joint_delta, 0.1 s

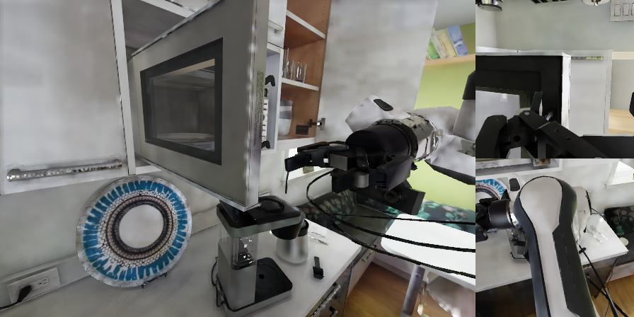R joints -19 -58 29 -137 101 98 -82, 300 399 572, 16 96 -22, -99 17 0, 87. Camera 137 613 647, 83 -52 -21, -53 -85 3

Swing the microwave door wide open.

R503495487494490490503501
